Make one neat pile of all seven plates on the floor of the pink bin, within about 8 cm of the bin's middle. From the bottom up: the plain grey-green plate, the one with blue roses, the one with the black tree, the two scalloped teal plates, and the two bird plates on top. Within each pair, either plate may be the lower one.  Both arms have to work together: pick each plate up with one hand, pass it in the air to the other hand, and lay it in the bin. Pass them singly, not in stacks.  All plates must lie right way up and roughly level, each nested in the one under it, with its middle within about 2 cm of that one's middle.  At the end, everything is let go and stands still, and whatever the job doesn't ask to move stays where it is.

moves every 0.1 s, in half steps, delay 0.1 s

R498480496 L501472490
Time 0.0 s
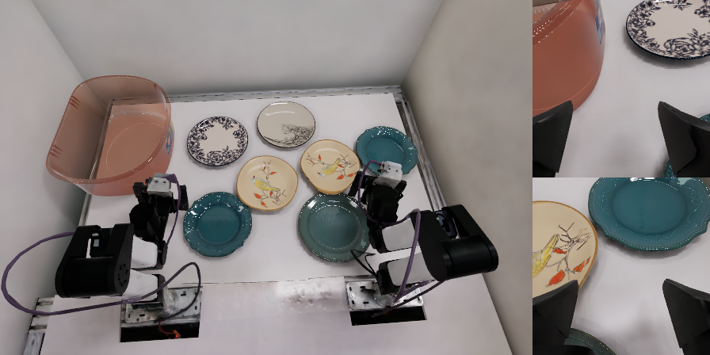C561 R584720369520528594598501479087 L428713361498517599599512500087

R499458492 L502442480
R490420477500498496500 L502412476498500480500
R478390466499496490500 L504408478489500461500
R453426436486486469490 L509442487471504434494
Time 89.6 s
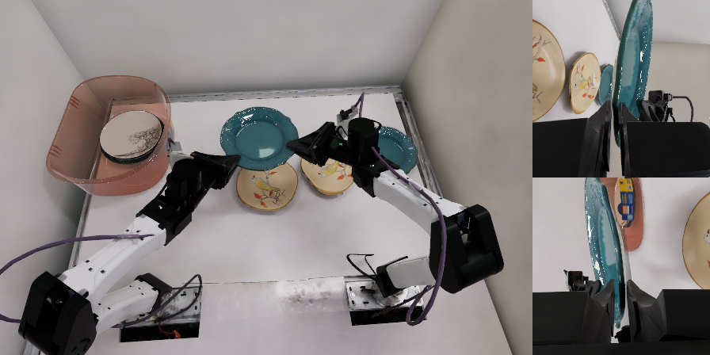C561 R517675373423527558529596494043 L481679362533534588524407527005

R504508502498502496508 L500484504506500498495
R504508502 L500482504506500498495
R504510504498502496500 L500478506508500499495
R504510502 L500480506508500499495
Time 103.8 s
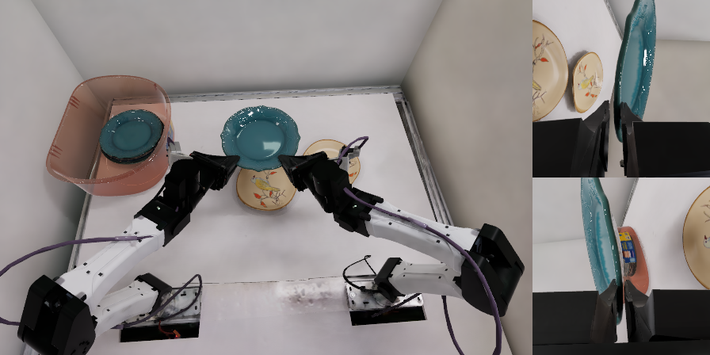C561 R513677363463530588524595478005 L480676362534532589525406524005

R500496502 L500484506504498498495
R498496502 L500484506504498498495
R498496500 L500484506504498498495
R498496500500500502540 L500484506
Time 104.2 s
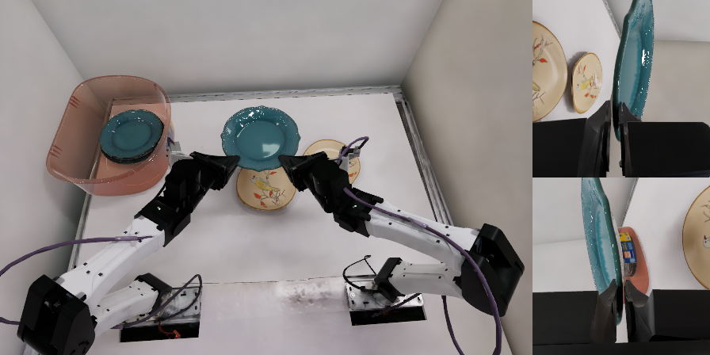C561 R513677363464530588524595478005 L480676362534531589525406524006

R498496500500500502540 L500484506
R498500500500500500540 L500486504
R502516498494498494508 L502476502506500496495
R502516498494498494500 L502474502506500496495
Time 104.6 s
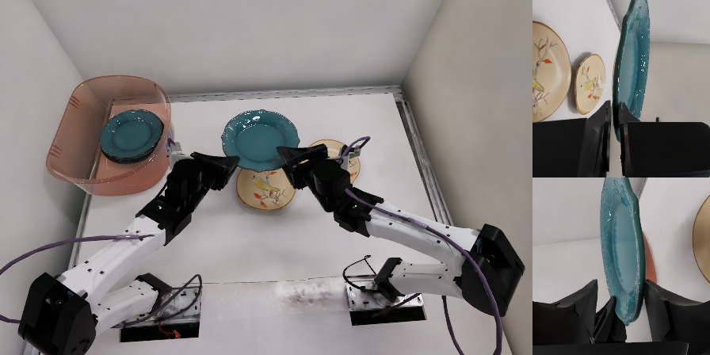C561 R512674363463526589520596481050 L480678362532534589526407526005

R502520498495498492500 L502474502508500497495
R498520494495498492500 L504474502508502497495
R498518494495498492500 L506474502508502495495
R511518485495498492500 L487474507508498495495
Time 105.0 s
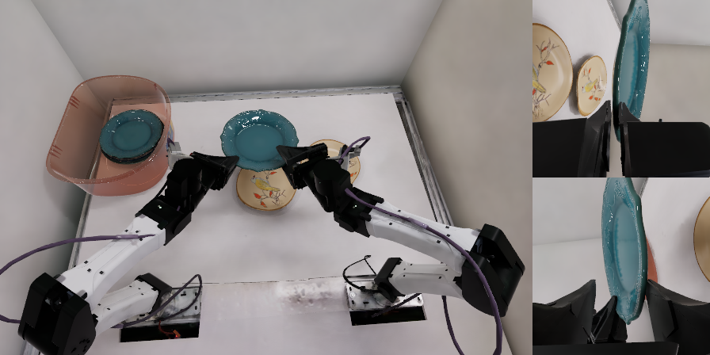C561 R512674363463526589520596480050 L479678362531534589527407526005

R524514476494498494500 L469472514508494495495
R541520457494498494500 L420468528508480495495
R557538440493498491500 L375464541509470493495
R552608446480498478500 L338462550507460492495
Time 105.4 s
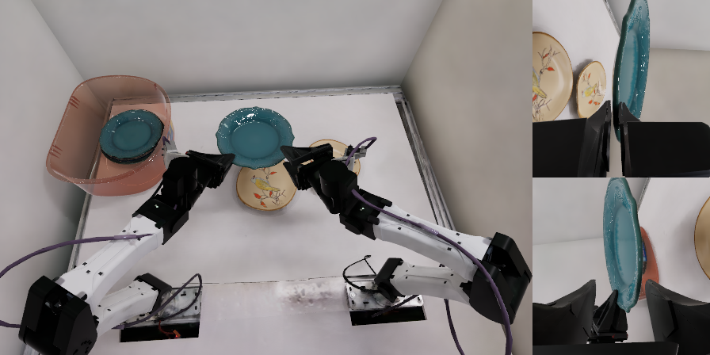C561 R517670359462524589518597482050 L471676366525532592524406526005

R541664461468500468500 L326468549504460494495
R528708480461500459495 L332472548502462496495
R523730484457500455495 L340476546502466496495
R523710486461500461494 L344480548500468496495
